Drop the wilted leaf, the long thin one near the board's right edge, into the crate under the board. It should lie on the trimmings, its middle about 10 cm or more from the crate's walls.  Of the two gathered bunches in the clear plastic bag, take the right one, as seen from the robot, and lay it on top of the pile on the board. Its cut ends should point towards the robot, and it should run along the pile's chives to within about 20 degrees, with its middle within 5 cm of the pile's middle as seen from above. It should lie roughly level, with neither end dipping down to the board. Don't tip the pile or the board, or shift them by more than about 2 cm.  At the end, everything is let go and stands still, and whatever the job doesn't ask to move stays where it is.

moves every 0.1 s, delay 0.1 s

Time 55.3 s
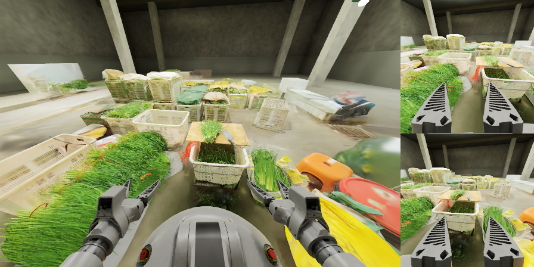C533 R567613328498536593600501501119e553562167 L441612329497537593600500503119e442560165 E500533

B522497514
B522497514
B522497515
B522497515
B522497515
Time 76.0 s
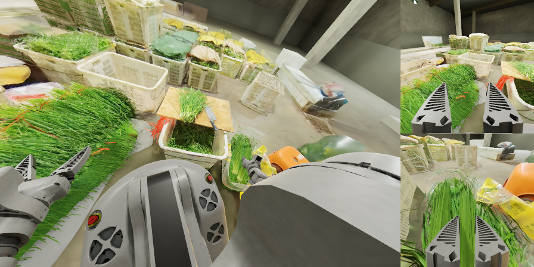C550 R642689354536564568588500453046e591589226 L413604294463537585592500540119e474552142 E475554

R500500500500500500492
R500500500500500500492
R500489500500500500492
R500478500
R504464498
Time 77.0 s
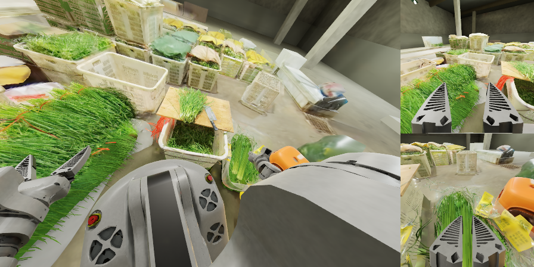C550 R642664355535564568589501454024e598581218 L413604294463537585592500540119e474552142 E475554

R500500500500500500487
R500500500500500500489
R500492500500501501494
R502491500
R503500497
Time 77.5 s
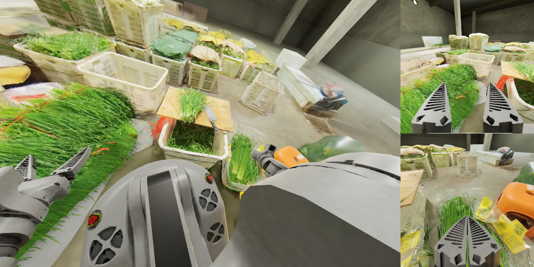C550 R641657356535564568589501454000e599579216 L413604294463537585592500540119e474552142 E475554

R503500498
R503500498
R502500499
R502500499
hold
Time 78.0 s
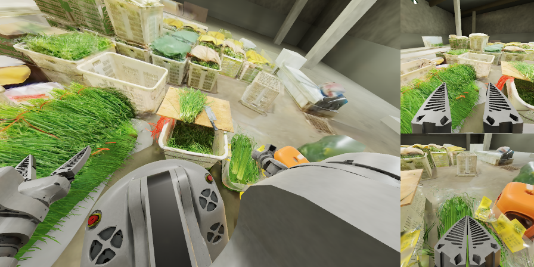C550 R641657355536564568588501453000e599579216 L413604294463537585592500540119e474552142 E475554

hold
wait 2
R499507497500500500530
R498515494500499499530
R494525491500499500540
R493527490500499500534
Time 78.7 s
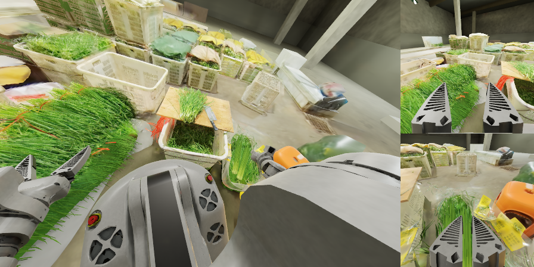C550 R642661353536564568589499454032e598580215 L413604294463537585592500540119e474552142 E475554

R494518495500500500522
R495514497500500500512
R495514497500499500506
R494514497
R495511499
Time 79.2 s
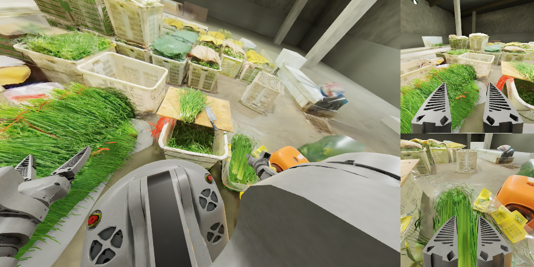C550 R641671349536565567589498454063e595581214 L413604294463537585592500540119e474552142 E475554

R494509500
R494508500
R495506500
R495506501
R495506501
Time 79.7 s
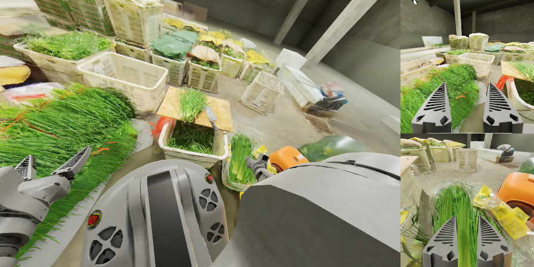C550 R640674347536565567589498454063e594582214 L413604294463537585592500540119e474552142 E475554

R494506501
R495505501
R495502502
R495501503
R495500503
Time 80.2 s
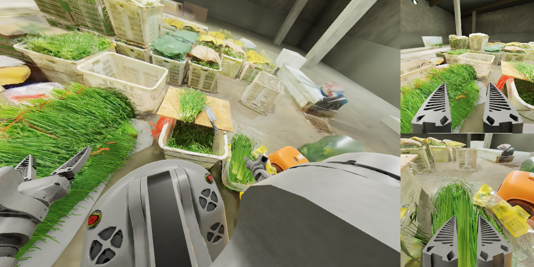C550 R640676347536565567589498454063e593582214 L413604294463537585592500540119e474552142 E475554

R495500503
R495500503
R496500503
R498500502
hold
hold
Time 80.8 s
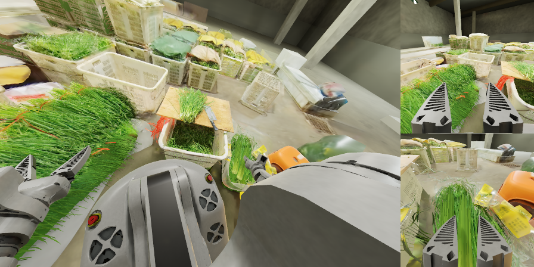C550 R639676347535564568589499454063e592583215 L413604294463537585592500540119e474552142 E475554

hold
R501505504
R501510507
R502515513
R503516515
R503510512
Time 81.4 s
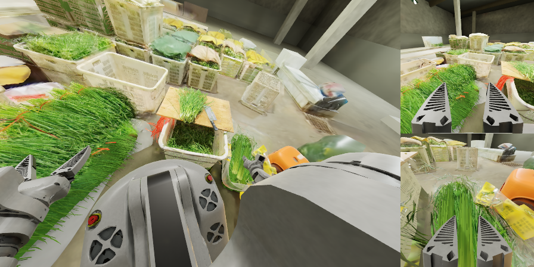C550 R639681350535565568589499454063e592585218 L413604294463537585592500540119e474552142 E475554

R502508510500499500500
R502510509
R502509509
R502507508
R502504506
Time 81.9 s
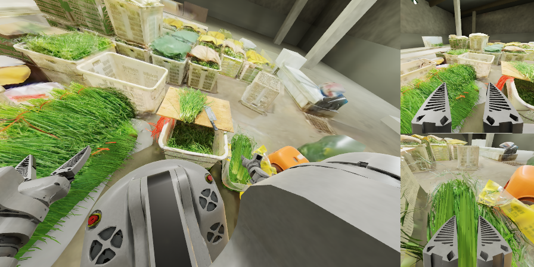C550 R640686354535565568589499455063e591588224 L413604294463537585592500540119e474552142 E475554

R501504504
R500505503
R500506503
R500505502
R499504501
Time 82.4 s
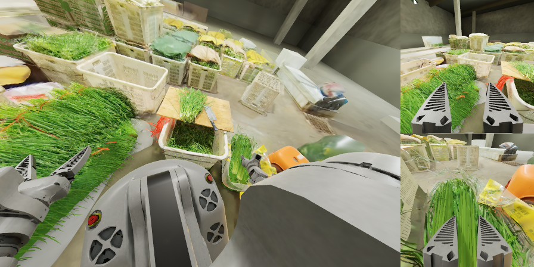C550 R641689356535564568589499455063e591590227 L413604294463537585592500540119e474552142 E475554

R499504500
R499504500
R499504500
R498503500500499500492
R498502499500499500492
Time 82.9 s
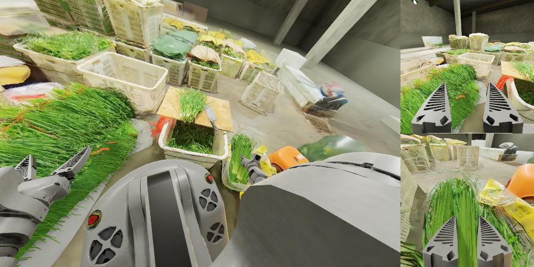C550 R641689357535564568589499455061e590590228 L413604294463537585592500540119e474552142 E475554

R500502499499500500484
R500503498499500500484
R501502498499500500484
R501502498500501500484
R501502498500501500492
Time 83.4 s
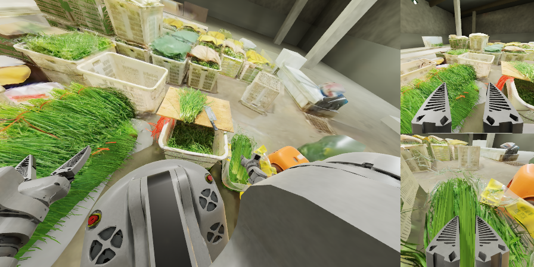C550 R640690357534564569590499456048e590590228 L413604294463537585592500540119e474552142 E475554

R501501498500500500492
R501501498499500500492
hold
hold
hold
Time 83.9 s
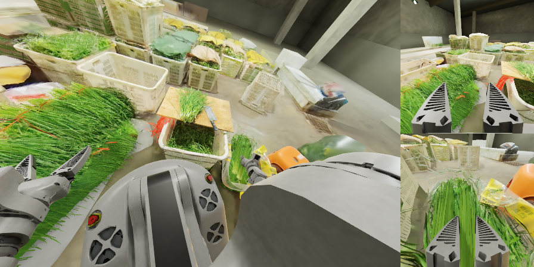C550 R641690357535564568590499456048e591590227 L413604294463537585592500540119e474552142 E475554

hold
R500489499
R500477499
R502461501
R503451503
R502448503
R501448503
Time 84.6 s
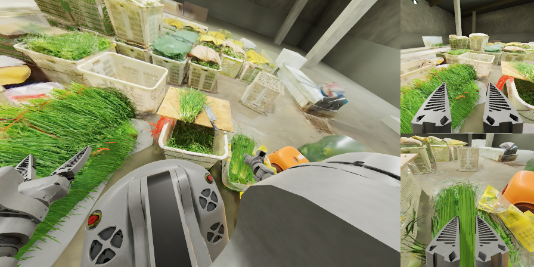C550 R640673356534566567589499455048e595585221 L413604294463537585592500540119e474552142 E475554

R501448503
R500449503
R500468502
R500488502
R502495503
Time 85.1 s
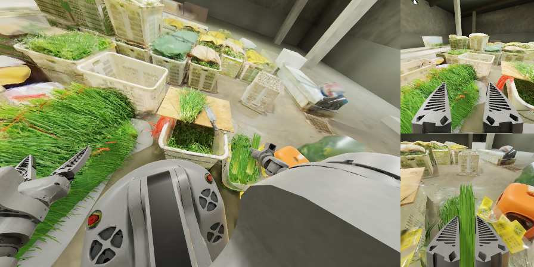C550 R640656356534565567590499456048e600579217 L413604294463537585592500540119e474552142 E475554

R502495504
R502495504
R502494504
R502495504
R501496503
R501497502
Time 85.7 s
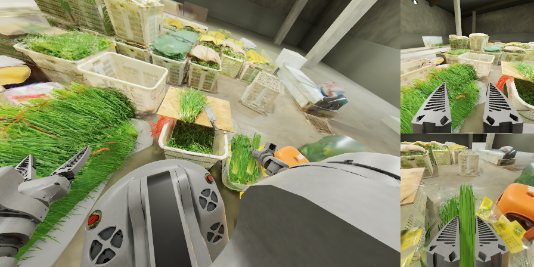C550 R640656356534565568590499456048e600579217 L413604294463537585592500540119e474552142 E475554

R500498502
hold
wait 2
R495493512501497500490
R489486523501495500490
R482479536500492500490
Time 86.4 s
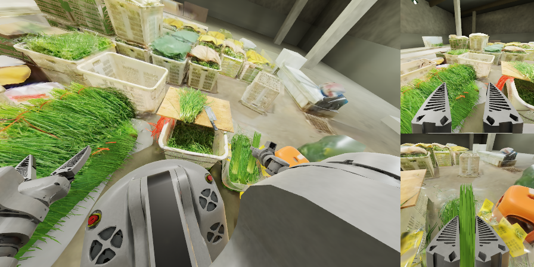C550 R640653359533564569590499457047e602579219 L413604294463537585592500540119e474552142 E475554

R478475544499490500490
R477471548500489500490
R478472548500489500490
R475473547500489500490
R473473547500490500490
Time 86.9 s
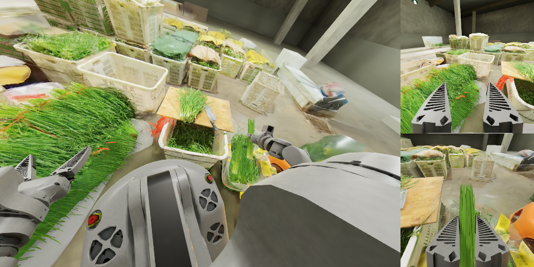C550 R628639382520565574597499475047e611579237 L413604294463537585592500540119e474552142 E475554

R470475546499491500490
R468476546499491500490
R463480544499492500490
R459483541498493500490e496502550
R456484539498495500490e491503550
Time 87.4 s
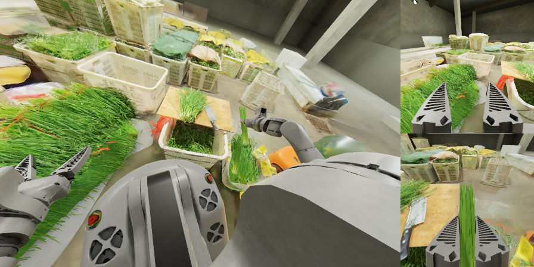C550 R613630402510566574599499488047e614578258 L413604294463537585592500540119e474552142 E475554

R455484539499496500490
R453486537499496500490
R452487535498497500490
R451487533498498500490
R451485534499499500490
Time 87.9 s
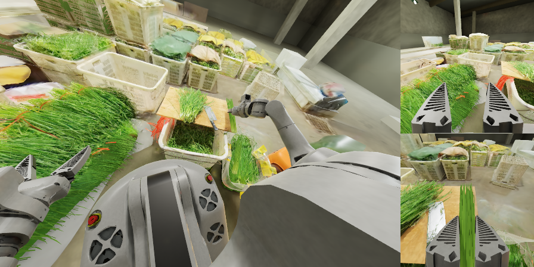C550 R588627417505570571600498494047e607578281 L413604294463537585592500540119e474552142 E475554

R450486534499499501490
R449486534498499501490
R448488532498500501490
R445488532498500502490
R443490530498500502490
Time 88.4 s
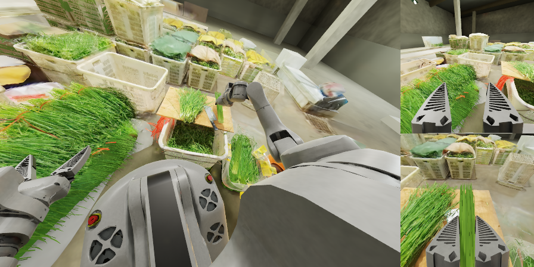C550 R564625431505574567600497495047e590578303 L413604294463537585592500540119e474552142 E475554

R443491529498501502490
R442493527497501502490
R441494526496501501490
R443496525497501501490
R443497524497502501490
